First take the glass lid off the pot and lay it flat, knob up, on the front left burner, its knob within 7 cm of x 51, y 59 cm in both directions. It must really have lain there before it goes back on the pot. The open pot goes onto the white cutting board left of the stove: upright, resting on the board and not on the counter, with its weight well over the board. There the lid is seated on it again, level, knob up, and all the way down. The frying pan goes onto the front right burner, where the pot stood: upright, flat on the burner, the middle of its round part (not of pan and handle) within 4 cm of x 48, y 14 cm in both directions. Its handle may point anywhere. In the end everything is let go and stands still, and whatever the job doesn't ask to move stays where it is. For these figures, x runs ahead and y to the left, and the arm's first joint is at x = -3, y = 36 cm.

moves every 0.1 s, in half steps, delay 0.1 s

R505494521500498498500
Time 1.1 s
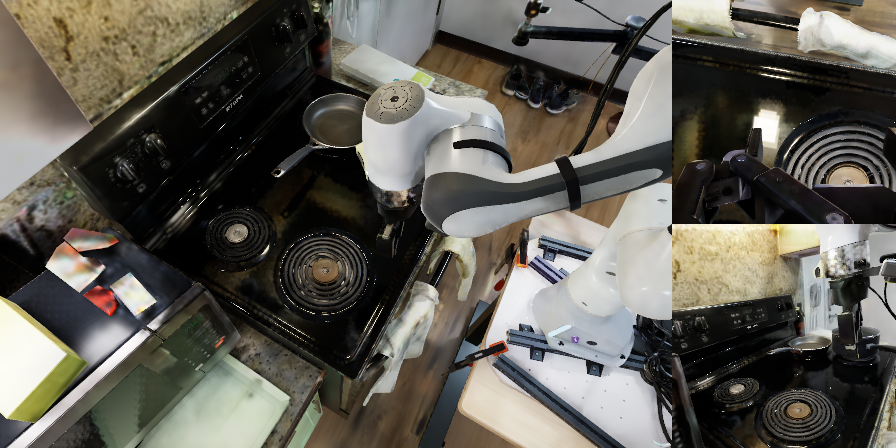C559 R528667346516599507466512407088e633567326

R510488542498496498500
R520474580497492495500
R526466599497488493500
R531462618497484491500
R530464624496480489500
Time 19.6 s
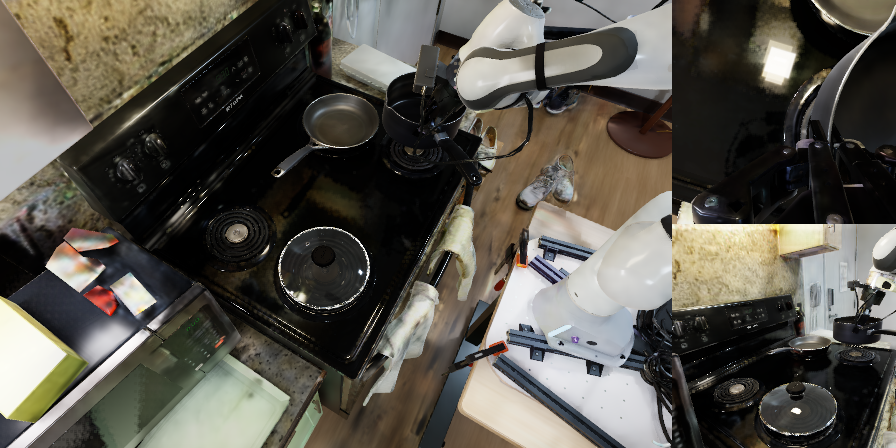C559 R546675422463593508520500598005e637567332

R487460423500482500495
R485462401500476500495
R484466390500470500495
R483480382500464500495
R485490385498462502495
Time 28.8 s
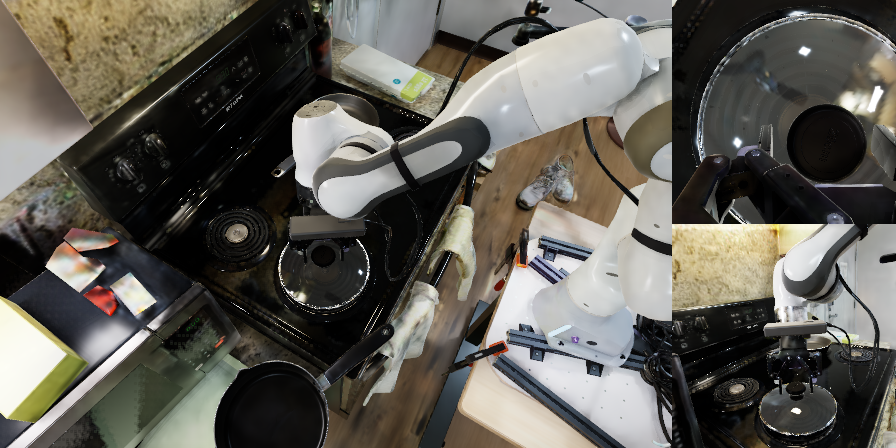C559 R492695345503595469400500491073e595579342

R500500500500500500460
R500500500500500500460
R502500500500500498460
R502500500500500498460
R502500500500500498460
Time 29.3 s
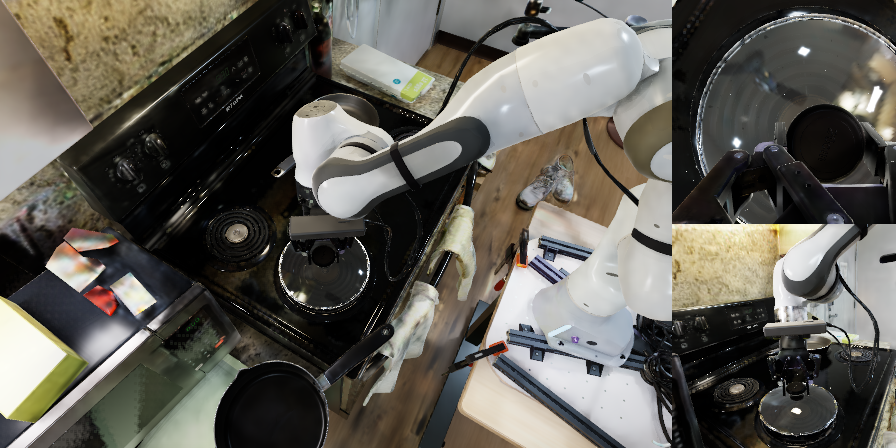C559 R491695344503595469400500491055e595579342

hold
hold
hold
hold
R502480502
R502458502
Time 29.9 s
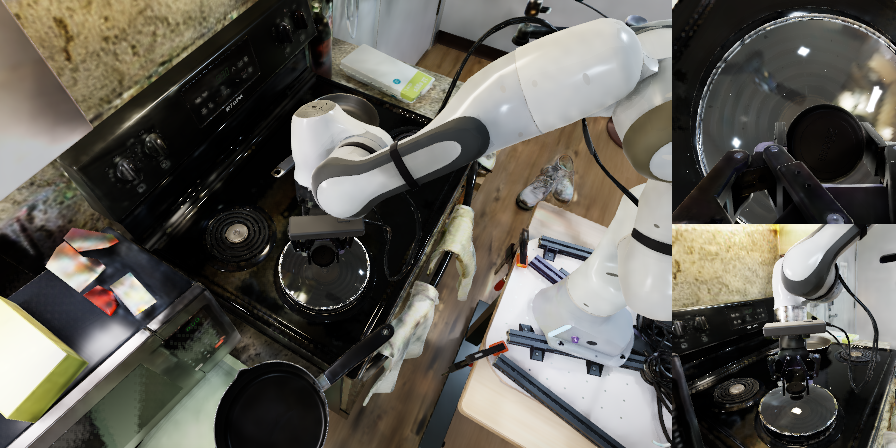C559 R491695344503595469400500491055e597578342

R502418500
R502392500
R495396481
R489416464
R484452431
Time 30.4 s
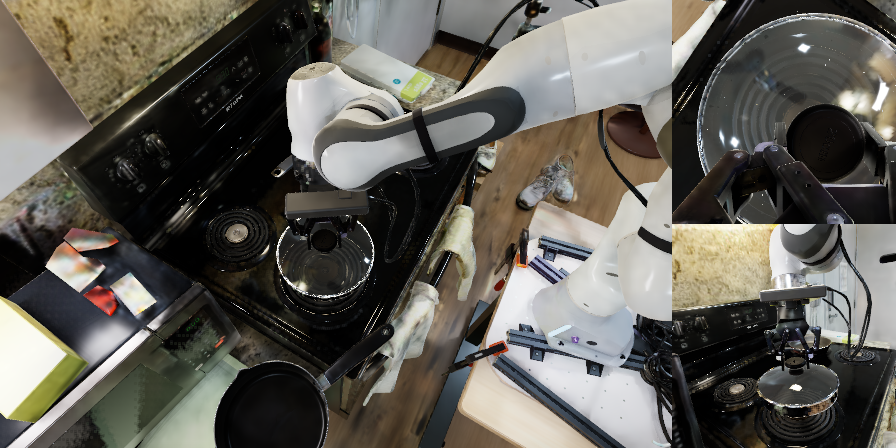C559 R492675343504595469400501491055e602575340

R483468409
R481484382
R478490373
R473494371
R467496372
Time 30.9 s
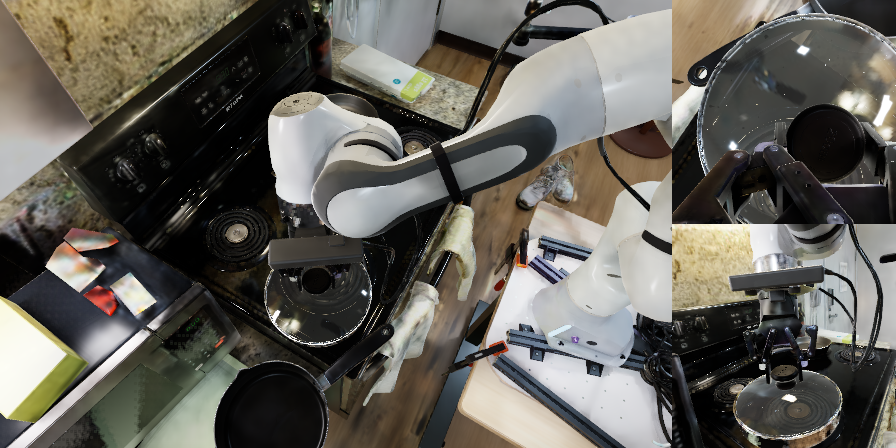C559 R489670316505595470401502490055e602575334

R456494374
R452494376
R446492377
R441494378
R441494394
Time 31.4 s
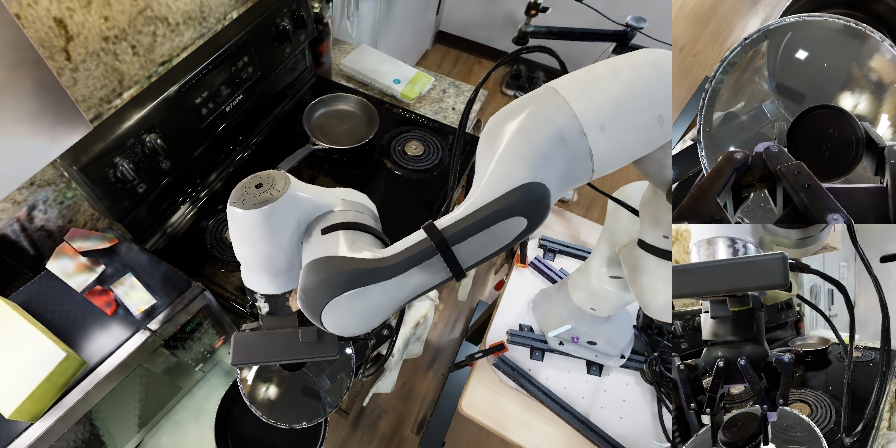C559 R478671280504595470400501490055e591581328

R445492407
R459490437
R469488453
R485490478
R491488491
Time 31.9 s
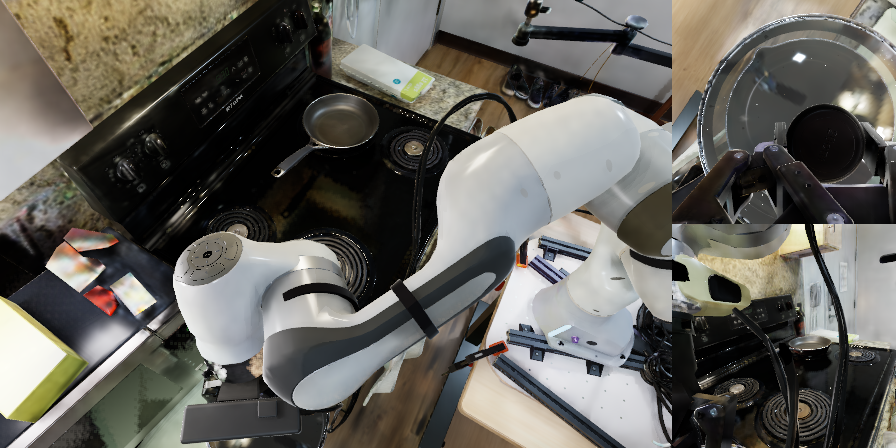C559 R470672265504595470400502491055e581589323

R496488497
R494488497
R497490493
R495490493
R497492495
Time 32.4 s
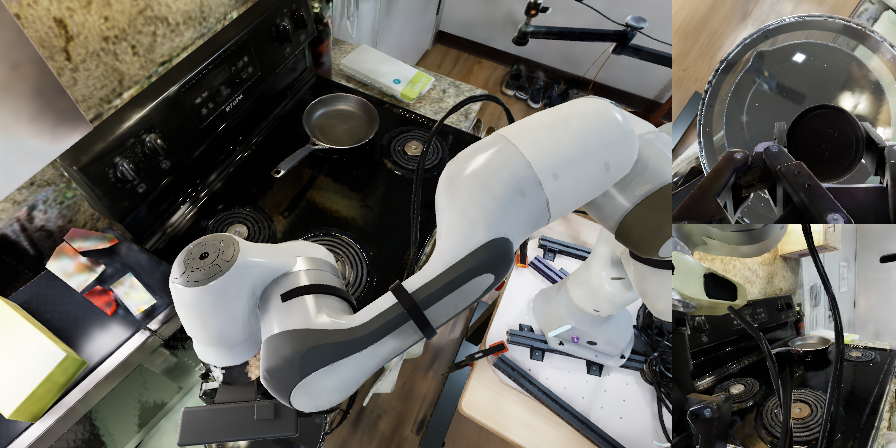C559 R470671265504595470400501491055e581589323

R498496498
hold
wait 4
R500508502
R499516504
R499522504
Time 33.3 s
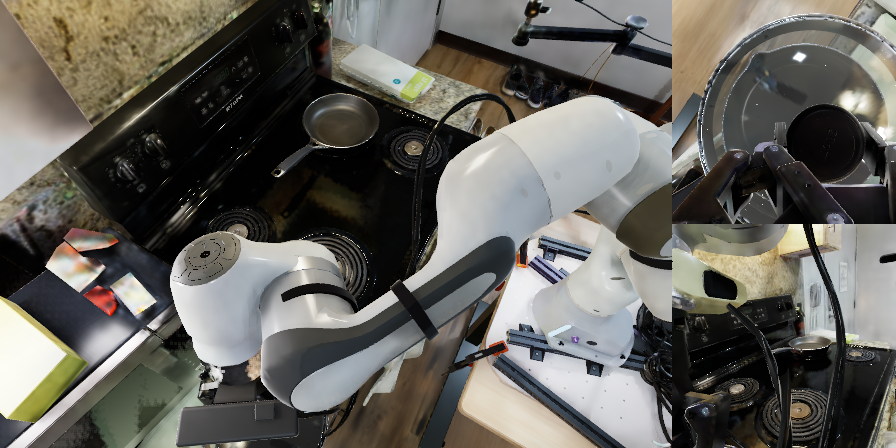C559 R470671265503595469400501491055e581589323

R497520504
R498518502
R499518504
R500520502
R498518500
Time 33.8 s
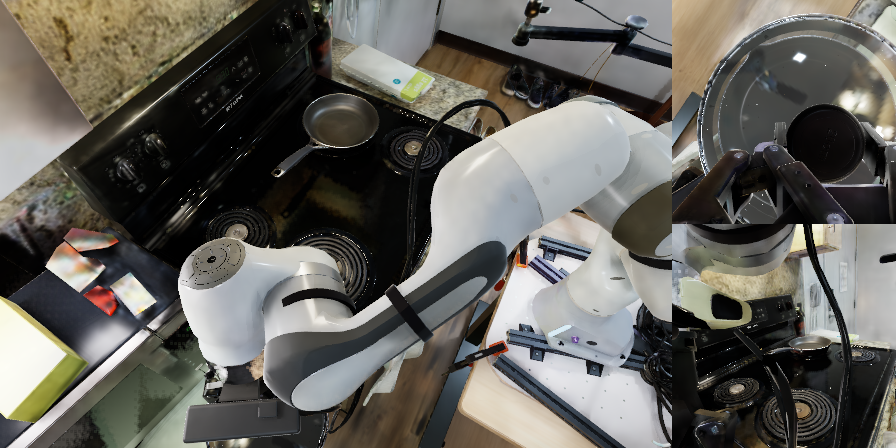C559 R470677266503595469400501491055e580590323

R498518500
R498518500
R498518500
R498518500
R498518500
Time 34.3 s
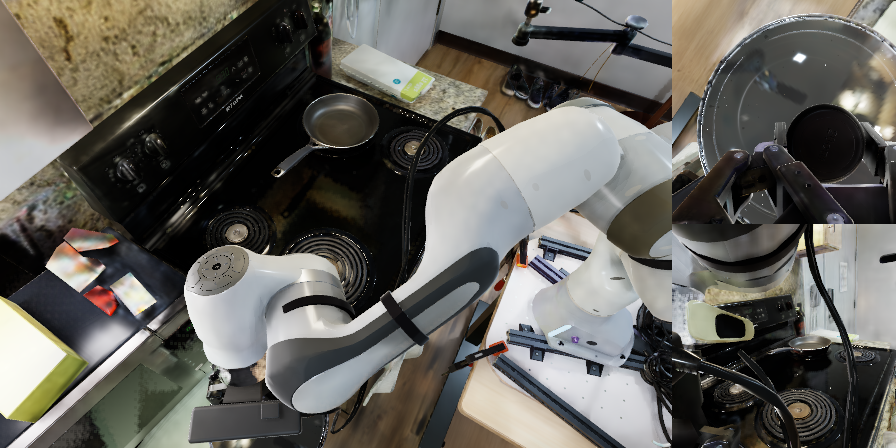C559 R470680266503595469400501491055e579591323

R498518500
R498518500
R498518500
R498518500
R498518502
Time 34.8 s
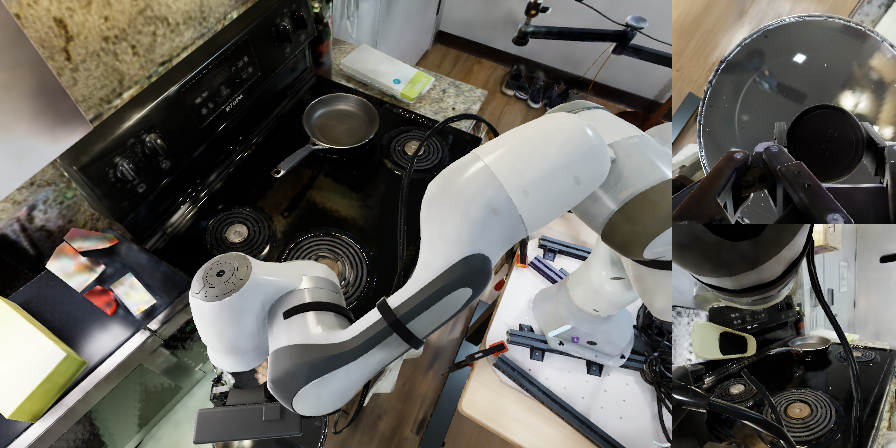C559 R470685266503595469400501491055e578592323

R498518502
R498516502
R498512500
R498512500
R498514500
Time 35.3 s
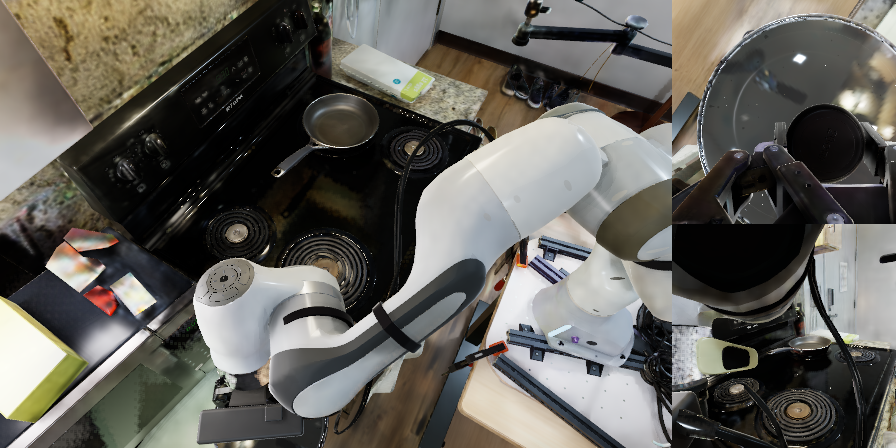C559 R470688266503595469400501491055e577592323

R498516500
R500512500
R500506500
R502504500
R502504500
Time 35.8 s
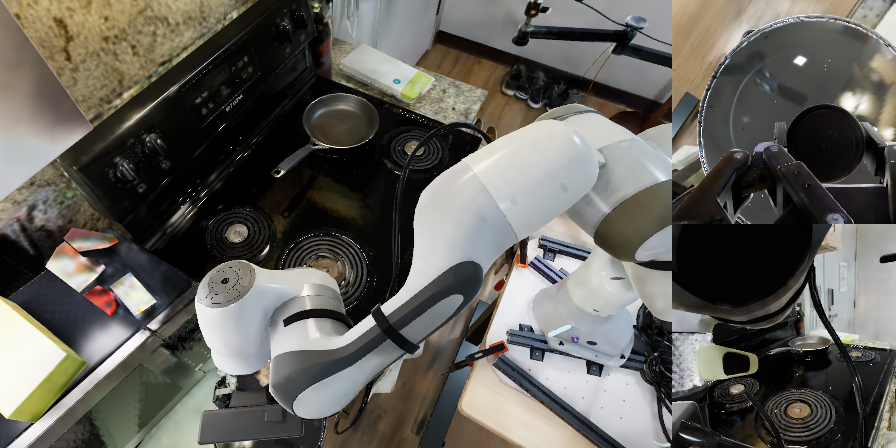C559 R470690266503595469400500491055e577593323

R502504500
R502504500
R502504500
R502504500
R502504500500500500518
R502504500500500500518
R502484500500500500518
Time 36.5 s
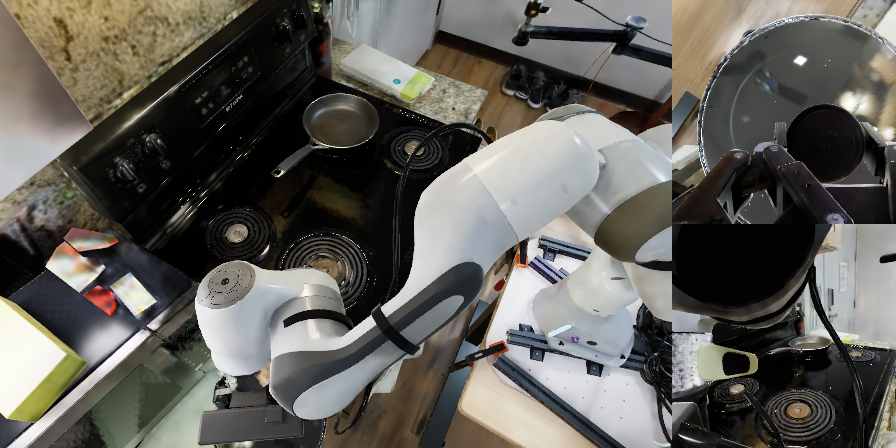C559 R470690266504595469400501491061e578592323

R496460501500500502513
R499448504
R505458509
R511460522
R519450535
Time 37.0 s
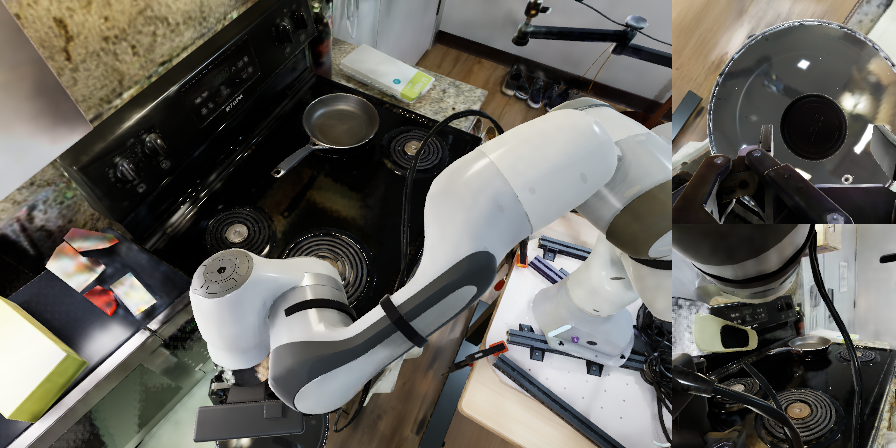C559 R470682267503595469400500491074e580590324

R535444566502492500500
R544452587504486501500
R546474610508480499500
R547486616510474500500
R545494618514464498492
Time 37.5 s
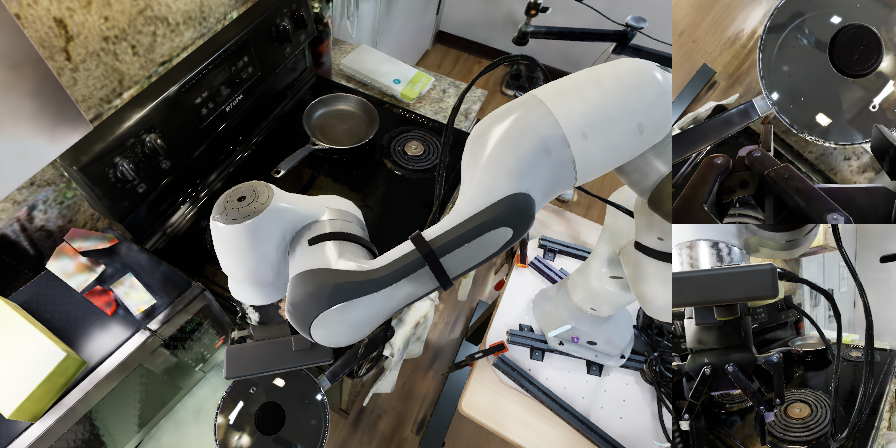C559 R480672288507596474402501479074e590581329

R542492622516456498492
R536492623518454499491
R532492626518454499500
R526496625518454499495
R522496627518456499500
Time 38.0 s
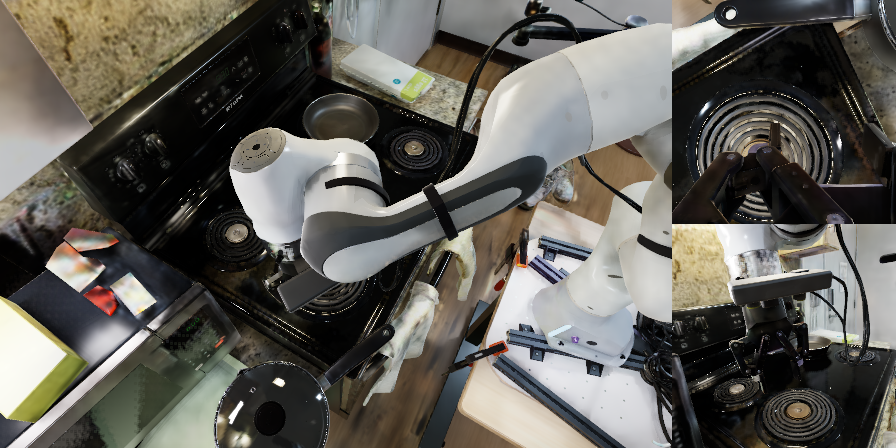C559 R489671320515599494418509443062e596577333

R519498628516458498495
R519498628516458498500
R515498628516458498500
R512498625516458500500
R511500627516458500495
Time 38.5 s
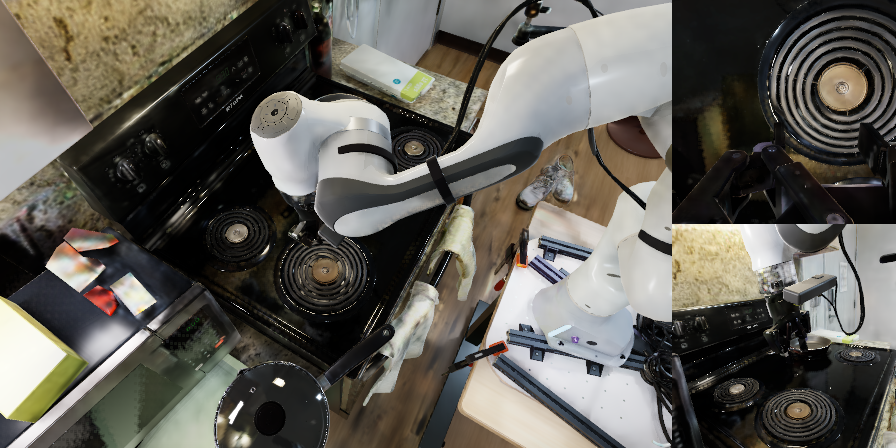C559 R494671354516598515446521419057e600576337

R511500629518456501495
R511500627518458499493
R512500625516460500500
R509498627514462500495
R511500627514464500500
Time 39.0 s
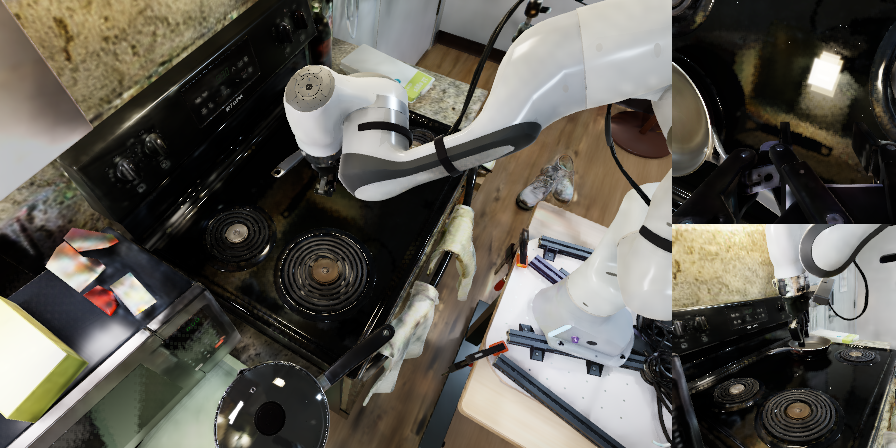C559 R497671387508594534480535408049e604574341

R510500611512472500500
R506498596508480501500
R502498567504486501500
R499498546504490501500
R497498518
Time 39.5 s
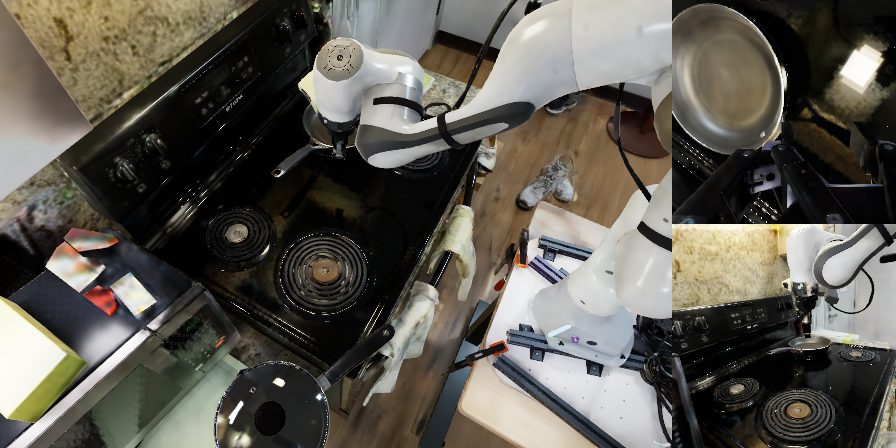C559 R500672413501591542499542409047e606574345

R497496506
hold
hold
hold
hold
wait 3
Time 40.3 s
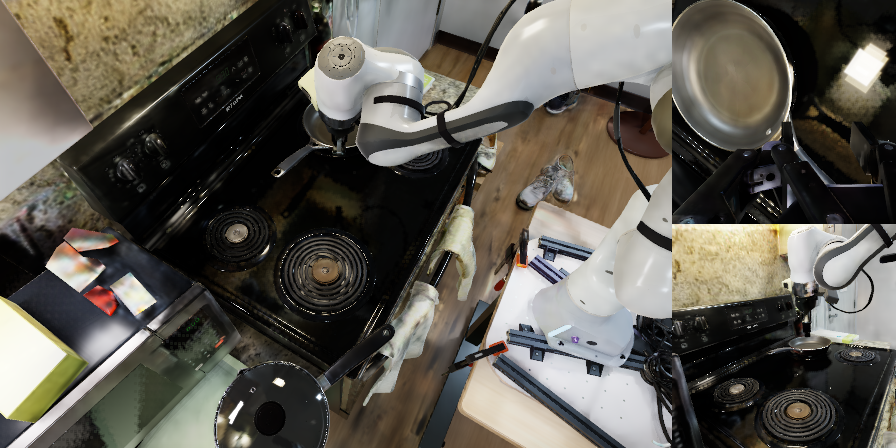C559 R499671413500591542499542409047e605574346

hold
R502516512
R504530525
R503556545500496500494
R502570555500492500494
R503582559500494500492
R503586559
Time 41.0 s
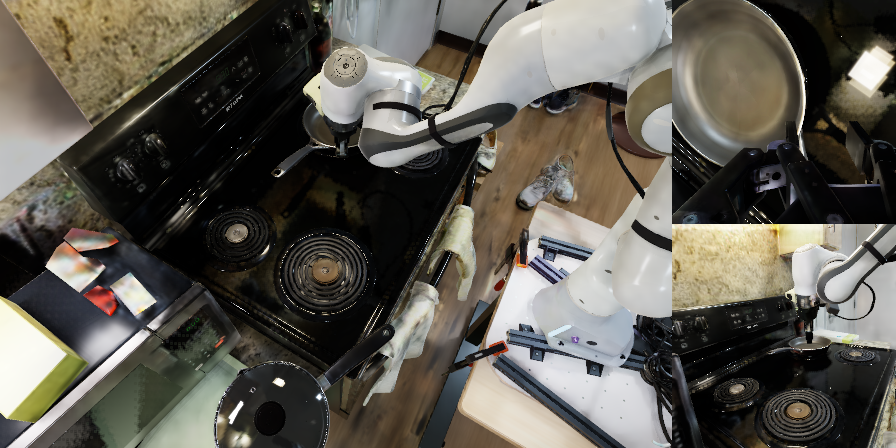C559 R501683423499591542502542409040e602577350

R497572544500498500495
R495558532
R495540519
R497534518
R496520512
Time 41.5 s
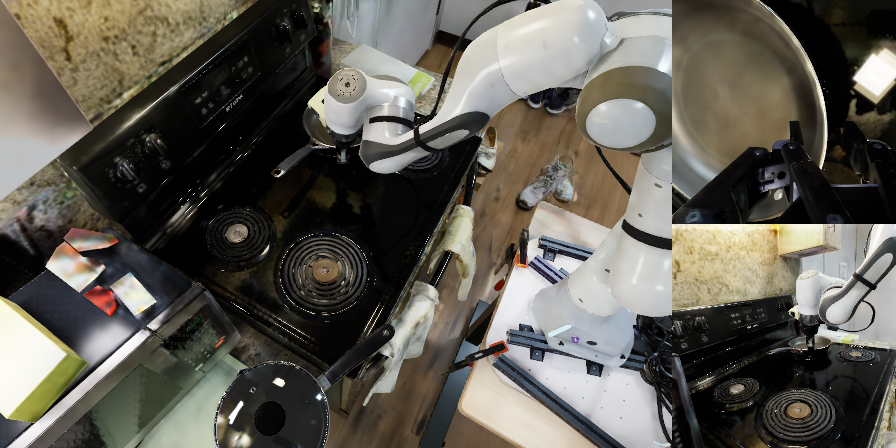C559 R501699432499591542504542409035e595583357

R497506506
hold
hold
hold
hold
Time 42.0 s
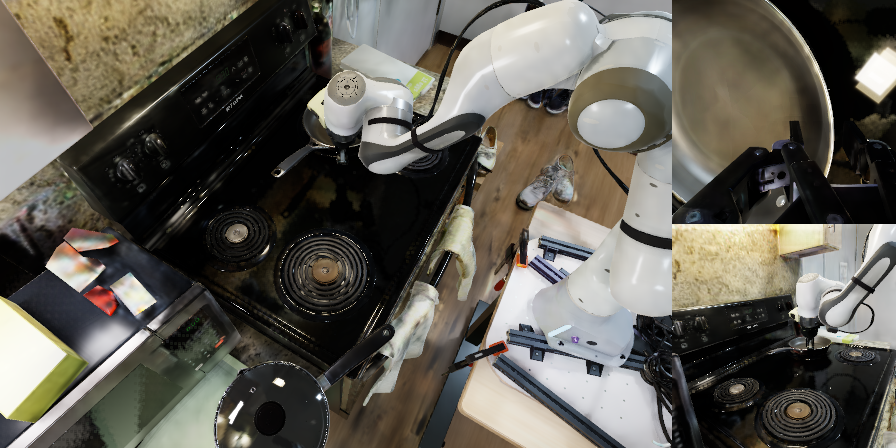C559 R500701433498591542504542409035e594584358

R500502500500500500465
R500500500500500500465
R500500500500500500467
R500500500500500500477
R500500500500500500486
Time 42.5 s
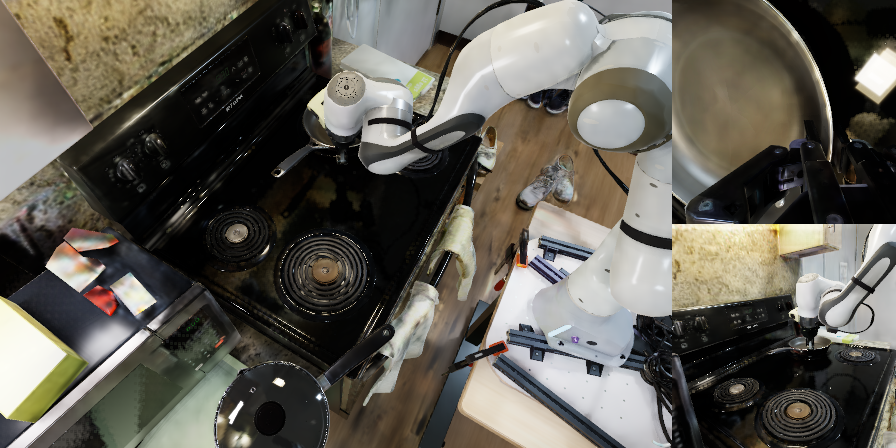C559 R501701433499591542504542409006e594584358

R500500500500500500494
R500500500500500500494
R500500500500500500494
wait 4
R500480500
R500460500
R500442500
R500438500
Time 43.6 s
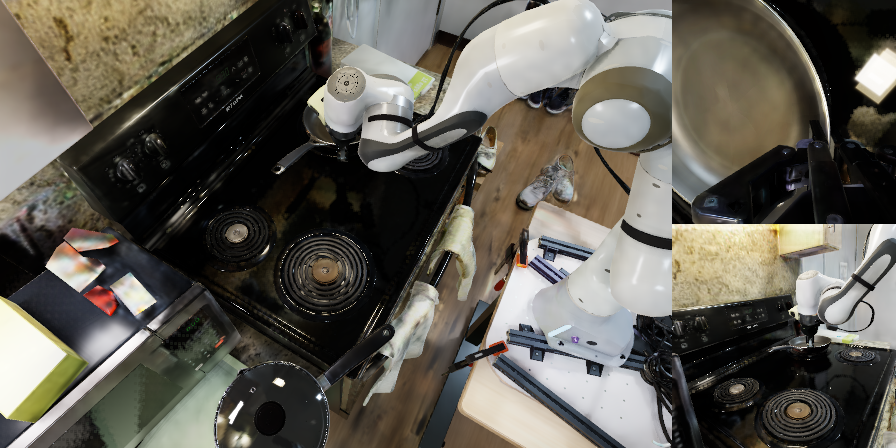C559 R501697433499591542503542409006e594583357

R500464500
R500486502
R498498500
R496494501
R496492501
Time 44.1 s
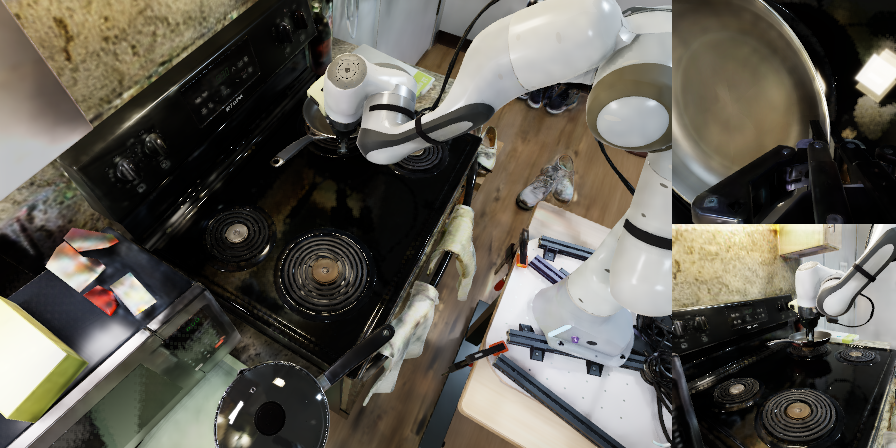C559 R501691433499591542503542409006e597581356

R500496500
hold
hold
hold
hold
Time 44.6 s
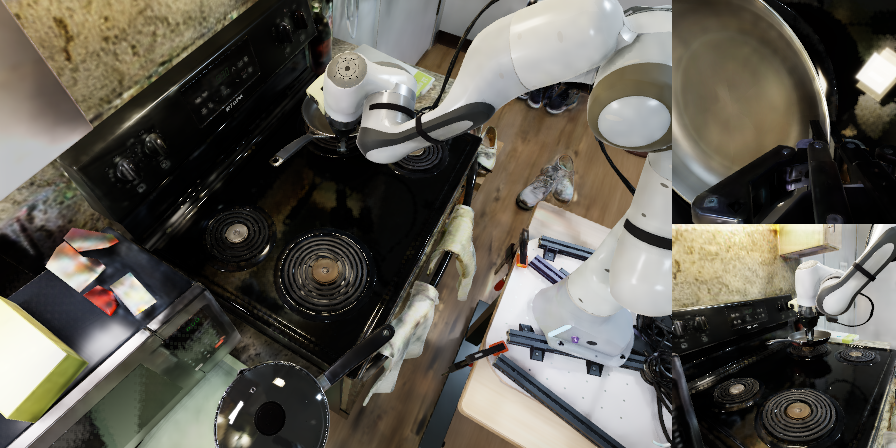C559 R501691433499591542504542409006e598581355

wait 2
R517500496
R534500491500502500494
R563500483500506502494
R578500477502506502494
R591500473502508500494
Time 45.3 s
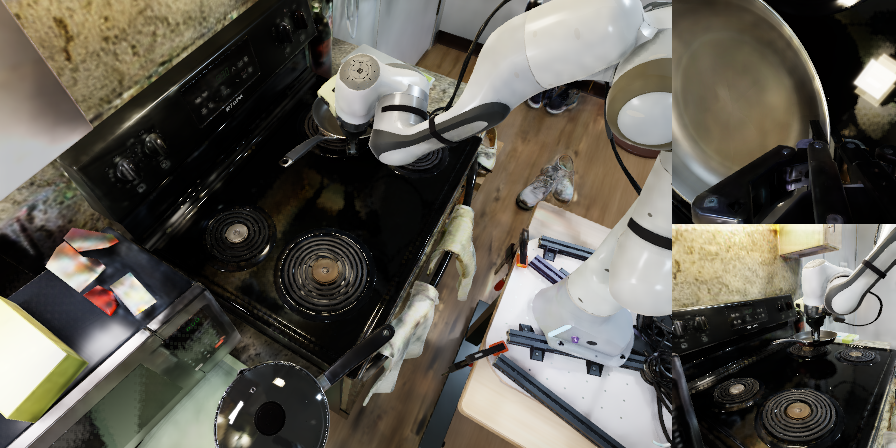C559 R512691430500591542501542409006e604577352

R595500472500510500494
R595498474500510500494
R595500474500510502494
R595500472500510502494
R595500472500508502494
